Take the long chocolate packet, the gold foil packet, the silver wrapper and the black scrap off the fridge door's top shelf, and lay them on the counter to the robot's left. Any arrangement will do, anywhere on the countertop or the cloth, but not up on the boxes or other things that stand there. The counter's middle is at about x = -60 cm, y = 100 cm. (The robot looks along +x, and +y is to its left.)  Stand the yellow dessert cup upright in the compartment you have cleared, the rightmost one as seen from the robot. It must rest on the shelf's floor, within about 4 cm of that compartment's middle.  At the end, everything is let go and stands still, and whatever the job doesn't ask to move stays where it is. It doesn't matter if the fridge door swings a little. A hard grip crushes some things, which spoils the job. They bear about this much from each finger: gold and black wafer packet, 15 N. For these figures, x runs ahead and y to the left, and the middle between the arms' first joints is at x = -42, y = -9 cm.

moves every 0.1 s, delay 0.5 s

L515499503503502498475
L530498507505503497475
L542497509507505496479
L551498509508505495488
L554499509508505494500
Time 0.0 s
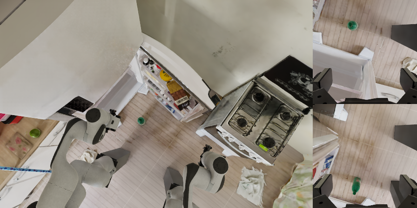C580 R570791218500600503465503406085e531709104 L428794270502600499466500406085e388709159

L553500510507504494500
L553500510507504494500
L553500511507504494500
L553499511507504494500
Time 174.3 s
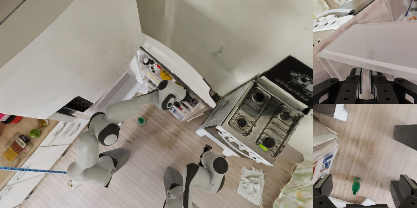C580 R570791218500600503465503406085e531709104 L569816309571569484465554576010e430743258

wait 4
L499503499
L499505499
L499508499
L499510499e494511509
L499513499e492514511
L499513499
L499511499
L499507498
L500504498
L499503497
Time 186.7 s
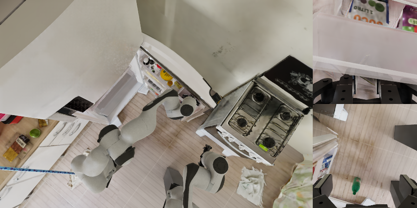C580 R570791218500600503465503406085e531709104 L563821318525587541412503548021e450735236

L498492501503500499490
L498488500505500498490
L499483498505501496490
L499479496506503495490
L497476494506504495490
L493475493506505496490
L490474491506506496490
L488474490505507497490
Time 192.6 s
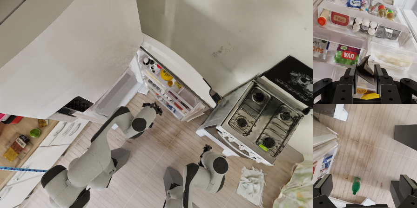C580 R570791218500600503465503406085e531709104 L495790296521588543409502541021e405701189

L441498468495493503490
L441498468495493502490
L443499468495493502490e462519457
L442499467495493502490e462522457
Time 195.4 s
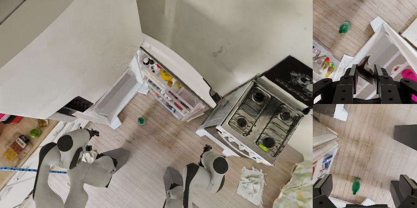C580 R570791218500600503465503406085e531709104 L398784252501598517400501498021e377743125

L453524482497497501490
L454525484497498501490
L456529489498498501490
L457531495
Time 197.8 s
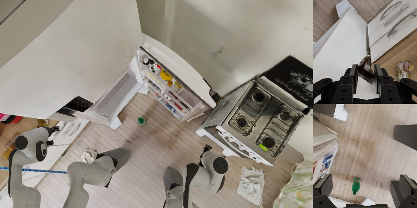C580 R570791218500600503465503406085e531709104 L323817263496596529401501483021e366735136

L463524529503495501490
L464524529503495501490
L464525529503496501490
L464526530503496501490
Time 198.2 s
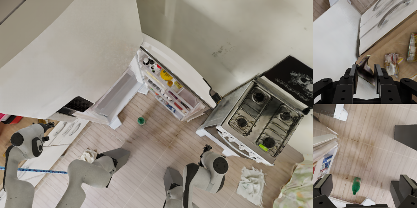C580 R570791218500600503465503406085e531709104 L310822270494594532402501480021e357733144

L465527530503496501490
L466529530503496501490
L468531531504496500490
L470532531504496499490
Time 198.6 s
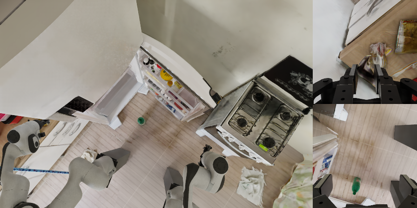C580 R570791218500600503465503406085e531709104 L298826277491593537403500477021e349735152

L471535532505497499490
L471538532505497499490
L472540532505497498490
L475545532504497498490
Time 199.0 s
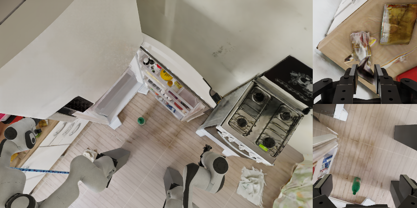C580 R570791218500600503465503406085e531709104 L286831284487591539404498473021e341738159

L476548532504497498490
L479549531504497498490
L488541525503498498490
L492540521503499498490
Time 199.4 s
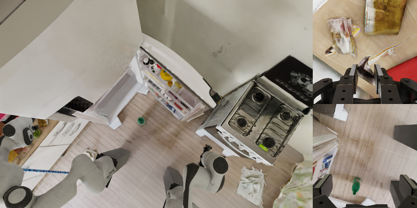C580 R570791218500600503465503406085e531709104 L275837290484589542405497470021e333744166

L495539518
L496538516
L499536515
L503533514
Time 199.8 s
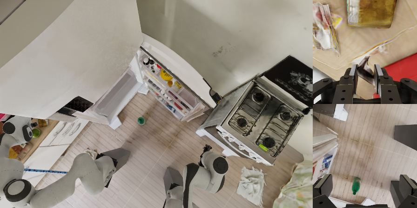C580 R570791218500600503465503406085e531709104 L266846296483588544405498468021e327753172

L506532512
L508527511
L509527509
L509526509
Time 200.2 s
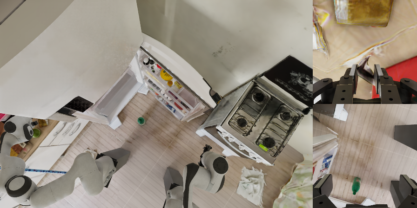C580 R570791218500600503465503406085e531709104 L262852298483588545406499467021e325759175

L509526509
L510527509
L510528509
L511527509
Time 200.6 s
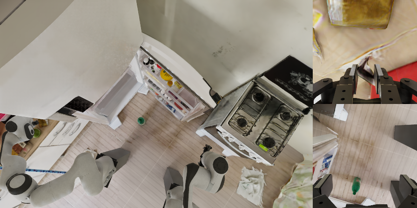C580 R570791218500600503465503406085e531709104 L262855299483587546406499467021e323762176

L511524509
L511522509
L510520508
L510519508
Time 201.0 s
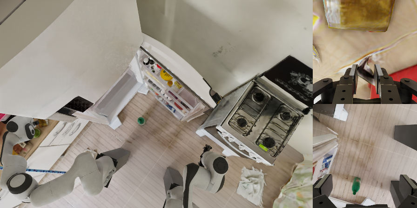C580 R570791218500600503465503406085e531709104 L261857299483587546406499467021e323763176

L510519508
L511519508
L510517508
L507511506
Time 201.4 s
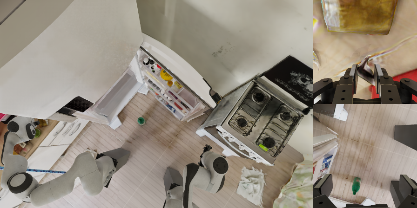C580 R570791218500600503465503406085e531709104 L261859299483587546406499467021e322764177

L502505503
hold
L498499498
L499499498
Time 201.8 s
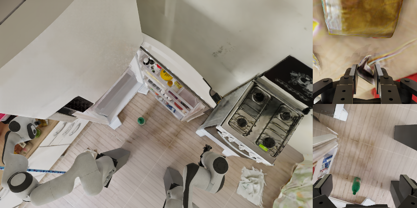C580 R570791218500600503465503406085e531709104 L263862300484588545405499468021e322765178

L500499498
L501500498
L501500498
L501500498
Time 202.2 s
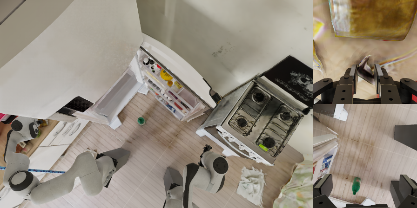C580 R570791218500600503465503406085e531709104 L264863302484587546405500468021e322767178

L501500498
L501500498
L501500498
L501500498499499500515
L501500498499499500515
L501500498499500500515
L501499498499500500506
L501499499
L501499499
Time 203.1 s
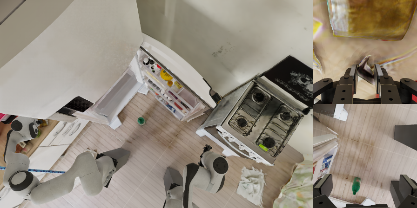C580 R570791218500600503465503406085e531709104 L264863302484587546405500467021e322767178

L501499499
L501499499
L501498499
L501498499
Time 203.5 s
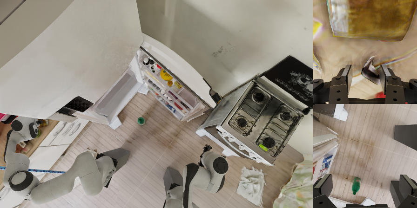C580 R570791218500600503465503406085e531709104 L264864301484587546406500467036e322767178

L501498499
L502488499
L502478499
L506459496
L511444492
L511454491
L509471490
L508489492
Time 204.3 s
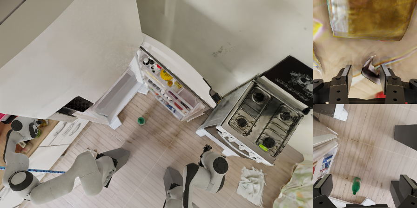C580 R570791218500600503465503406085e531709104 L264862301483588545406499467036e322765178

L507499496
L505501499502500497500
L503501500502500497500
hold
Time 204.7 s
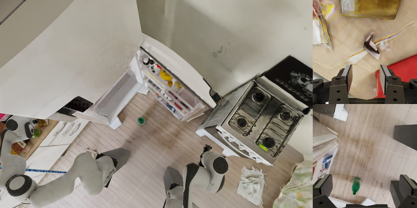C580 R570791218500600503465503406085e531709104 L265848300482587545406497467036e324759175

hold
hold
L500499502
L500499502
